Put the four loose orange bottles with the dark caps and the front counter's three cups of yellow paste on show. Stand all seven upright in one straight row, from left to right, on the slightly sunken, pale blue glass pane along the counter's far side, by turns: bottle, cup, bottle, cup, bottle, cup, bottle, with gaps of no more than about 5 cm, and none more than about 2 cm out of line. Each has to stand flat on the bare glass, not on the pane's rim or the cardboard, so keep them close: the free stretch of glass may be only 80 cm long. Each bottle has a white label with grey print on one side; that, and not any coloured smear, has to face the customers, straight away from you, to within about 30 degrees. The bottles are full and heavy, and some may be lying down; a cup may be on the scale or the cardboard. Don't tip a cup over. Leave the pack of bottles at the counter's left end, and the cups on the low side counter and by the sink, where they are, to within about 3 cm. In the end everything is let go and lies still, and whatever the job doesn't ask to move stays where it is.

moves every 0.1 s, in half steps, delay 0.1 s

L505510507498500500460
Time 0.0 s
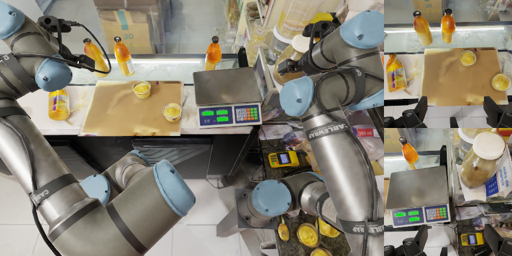C560 R589636381504587550600499495087 L403638390502588547600500496087

L511520514496500501460
L525544532493498504460
L533560544489498504460
L549586562485496505469
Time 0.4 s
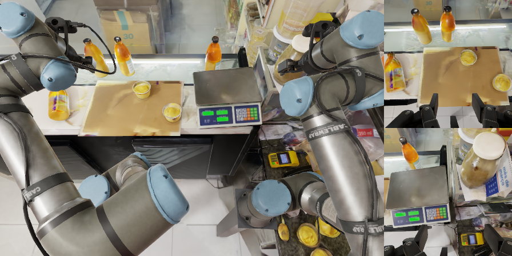C560 R589636381504587550600499495087 L405643394501590544600501497052

L555598571483496505479
L560610578481496508490
L561610580479496508500
L563612581479496508500
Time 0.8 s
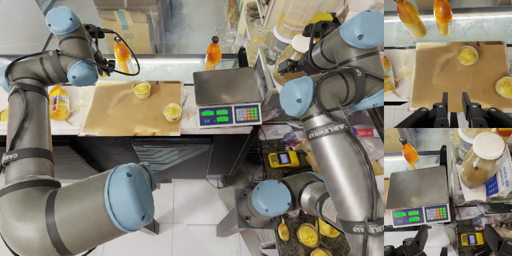C560 R589636381504587550600499495087 L415661407496594534600505499025

L563610581481496508500
L561608582481498508500
L561608582481498508500
L561608582479498508500
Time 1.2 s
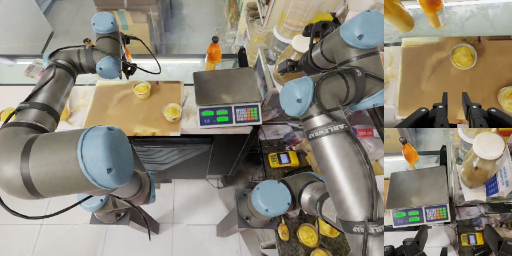C560 R589636381504587550600499495087 L427681422490597522600510500026

L563610581480498510500
L561608580480498510500
L560608578481498508500
L552592567483498505500
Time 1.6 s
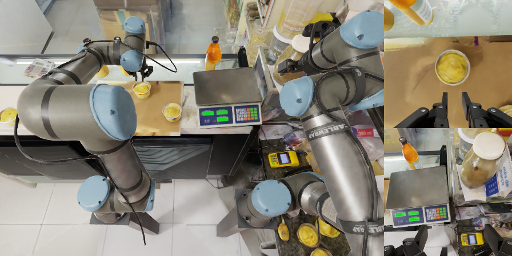C560 R589636381504587550600499495087 L438701436484598509599516500026

L546580558487500505500
L533554540491500504500
L522540528493500504500
L509518513
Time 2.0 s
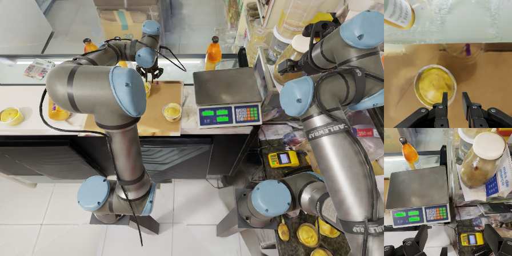C560 R589636381504587550600499495087 L446714446482598501598518499026

L503508505
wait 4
L497512496
L494522491
L487544486
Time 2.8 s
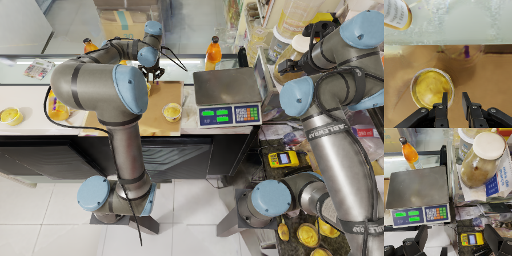C560 R589636381504587550600499495087 L446716447481598500598519499026

L483558485
L484556491
L489544494
L494522499500500500474
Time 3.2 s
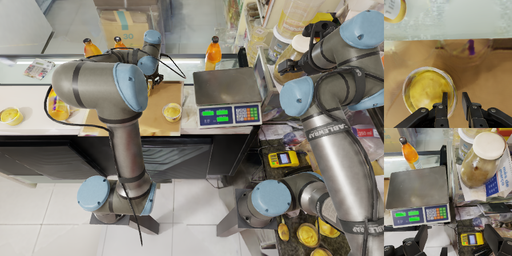C560 R589636381504587550600499495087 L444725445481598500598519499026

L498510498500500500474
L500502500500500500474
L500502498500500500489
L500502498500500500494
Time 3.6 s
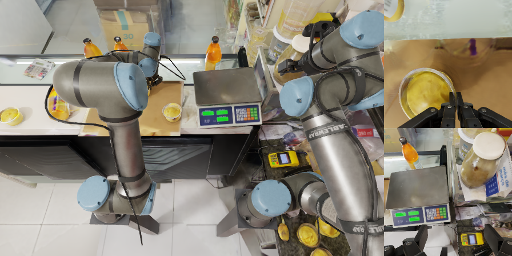C560 R589636381504587550600499495087 L444727445481598500598519499006

L500502498500500500494
L500500498500500500494
hold
L500486498
L500472498
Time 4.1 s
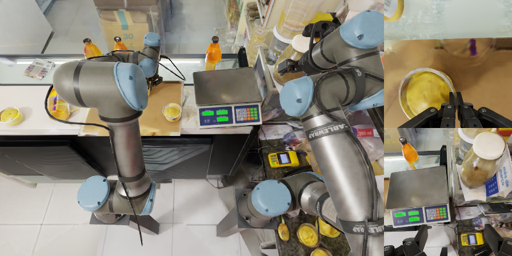C560 R589636381504587550600499495087 L444727445481598500598519499006

L502450512
L506434529
L513462556
L519496574
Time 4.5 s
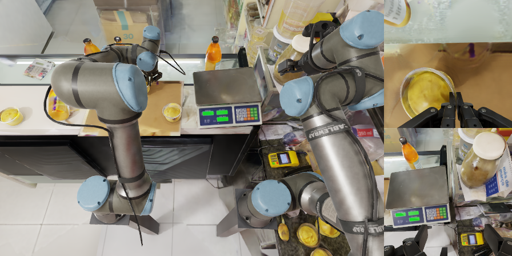C560 R589636381504587550600499495087 L444720448481598500598519499006

L525518605
L528512621
L529498633
L525490627
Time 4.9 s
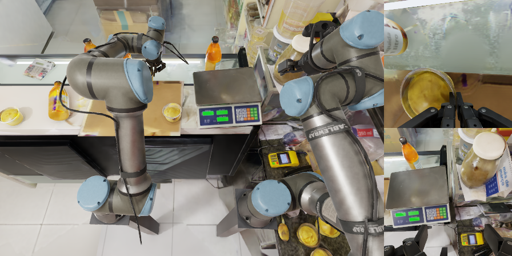C560 R589636381504587550600499495087 L448721464481598500598519499006

L521500614
L520518598
L514542562
L509552537
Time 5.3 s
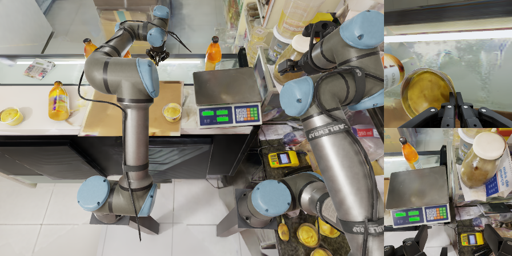C560 R589636381504587550600499495087 L451722485481598500598519499005

L504548511
L503538505
L502518502
L502510500
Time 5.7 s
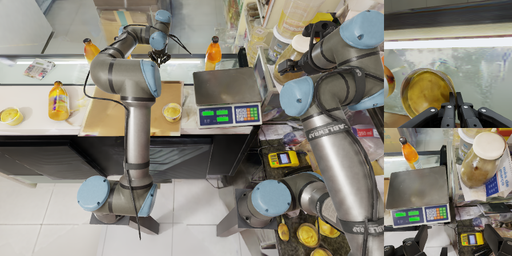C560 R589636381504587550600499495087 L452730490481598500598519499005

hold
hold
L502500500500500500520
L502500500500500500520
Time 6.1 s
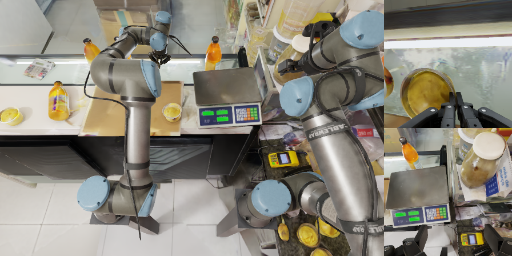C560 R589636381504587550600499495087 L452731490481598500598519499005

L502500500500500500520
L500500500500500500510
L502486500
L504474499
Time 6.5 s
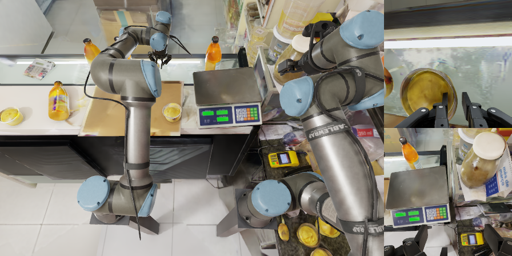C560 R589636381504587550600499495087 L453731490481598500598519499025

L508440498
L508412498
L479390486502500498500
L449388471
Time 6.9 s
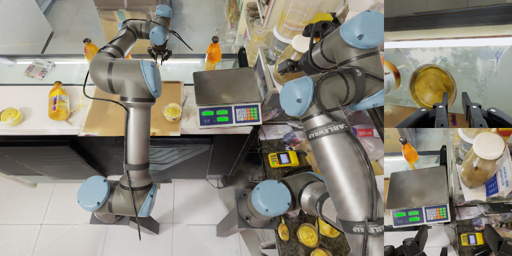C560 R589636381504587550600499495087 L454723489481598500598519499025

L404416456501500494500
L382450448501500494500
L362480444502500491500
L362486444503500493500
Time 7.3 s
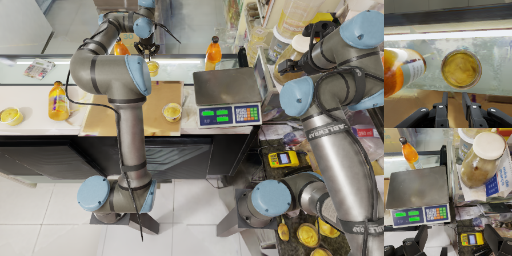C560 R589636381504587550600499495087 L437708481484599500599516499025

L358492445502500491500
L360490444500500492500
L360490444500500492500
L362490444501500494500
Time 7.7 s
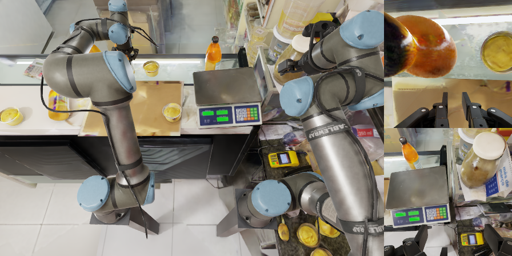C560 R589636381504587550600499495087 L411707471490599500599510499025

L360492442503500493500
L360494442503500493500
L360494442501500494500
L362496444501500494500
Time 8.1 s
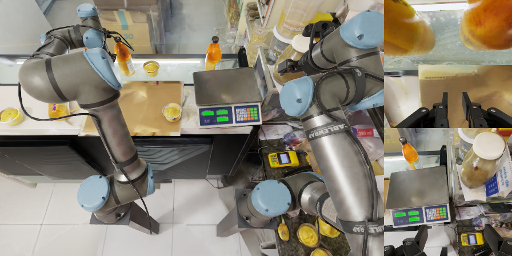C560 R589636381504587550600499495087 L386707461494600501600506499025

L362496442500500492500
L362498440500500492500
L362498440500500492500
L362500442501500494500
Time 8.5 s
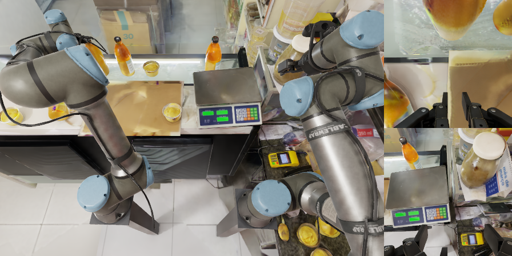C560 R589636381504587550600499495087 L361707450499600501600501499025

L362500442501500494500
L362502442501500494500
L362506440500500492500
L362506440500500492500
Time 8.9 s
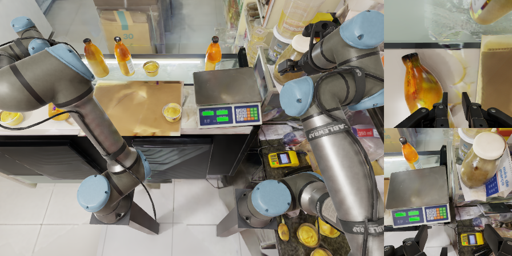C560 R589636381504587550600499495087 L339707441503600501600497499025

L362508442498500492500
L362508442499500494500
L362510442499500494500
L364510440501500494500
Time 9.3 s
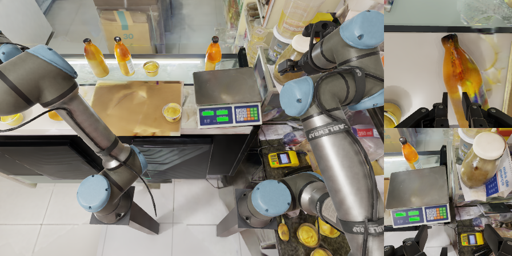C560 R589636381504587550600499495087 L313709430508600500600492499025

L362510440500500492500
L364512440500500492500
L362510440498500492500
L364512440499500494500
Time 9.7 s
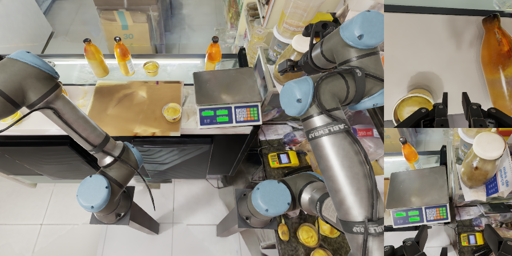C560 R589636381504587550600499495087 L285711418513599500599487499025

L368510443499500494500
L375510445501500494500
L397508455499500494500
L415508462
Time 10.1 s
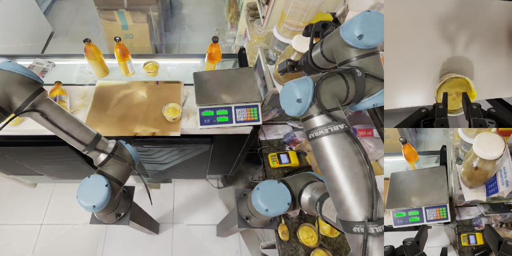C560 R589636381504587550600499495087 L264713409517599500599483499025

L451516477
L470524484500500498500
L491518494
L495508495
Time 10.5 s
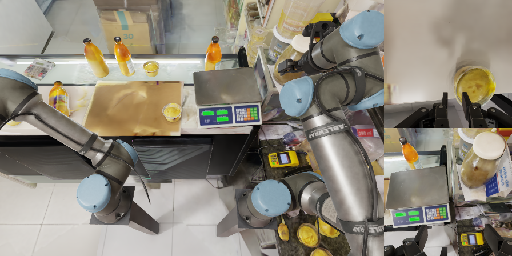C560 R589636381504587550600499495087 L253715405519598500598481499025

hold
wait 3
L504510497
L510520498
L520542496
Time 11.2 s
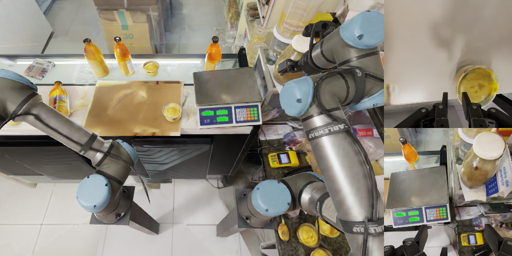C560 R589636381504587550600499495087 L253718404519598499598481499025

L524552495
L522550498
L512536500
L505516503502500502474
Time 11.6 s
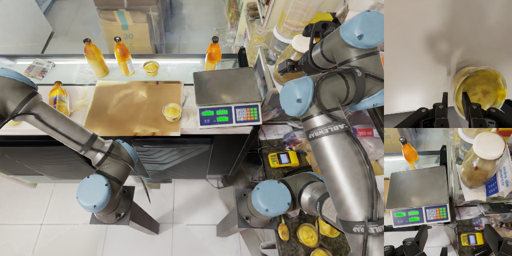C560 R589636381504587550600499495087 L257727403519598499598481499025

L502506502502500502474
L502498502500500500475
L500496500500500500490
L498496500500500500494
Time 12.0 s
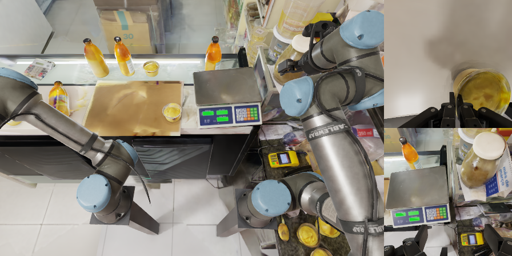C560 R589636381504587550600499495087 L257729403519598500598481499005

L500502500500500500495
L500500500500500500495
hold
L500486500
L500472500
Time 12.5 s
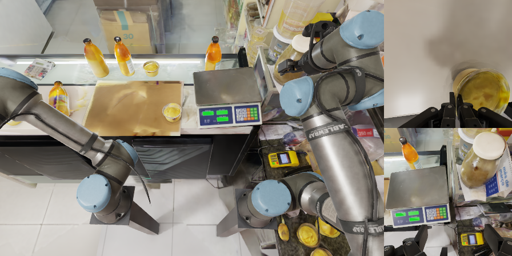C560 R589636381504587550600499495087 L257728403519598500598481499005

L503440505
L504418511
L521408545500492502495
L535412575500488500495
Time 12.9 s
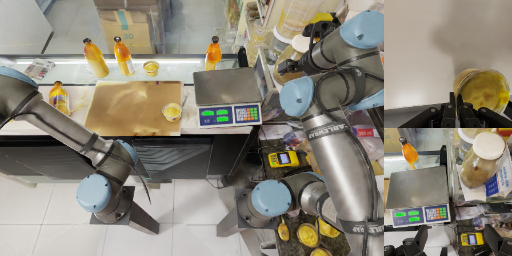C560 R589636381504587550600499495087 L258721404519598500598481499005

L554440608500482500495
L558466619500482500495
L571496629500480500495
L572494628500480500495
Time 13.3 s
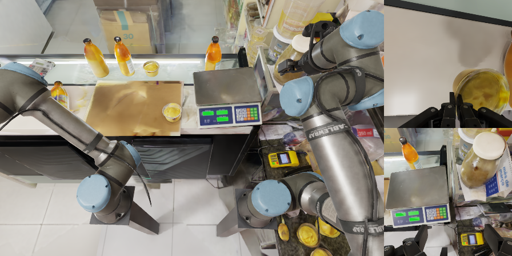C560 R589636381504587550600499495087 L266709420519598502598481509005

L580498625500480500495
L583498622500480500495
L593500618500482500495
L596500615500484500495
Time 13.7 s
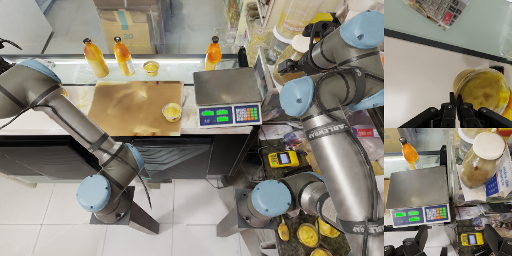C560 R589636381504587550600499495087 L282708446518598504596481522005

L603502610500486500495
L605502606500486500495
L608502603500486500495
L606502603502486500495
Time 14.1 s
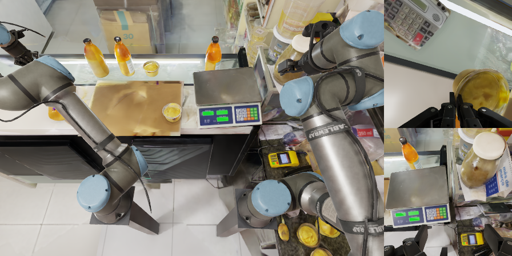C560 R589636381504587550600499495087 L301708465518598506593481531005

L598518595502488500495
L588534584500488500495
L565554560500492500495
L546562546500494500495
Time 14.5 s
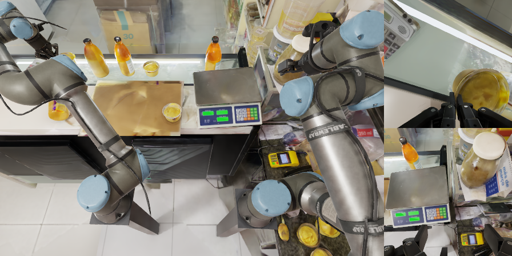C560 R589636381504587550600499495087 L318711482517598507590481538005

L525568526
L518566519
L509558506
L507552505
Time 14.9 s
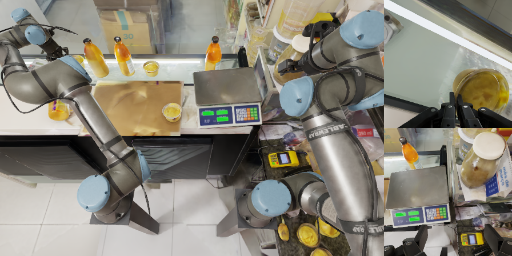C560 R589636381504587550600499495087 L322721486517598508590481540005

L504546501
L502540502
L502524500
L502512502
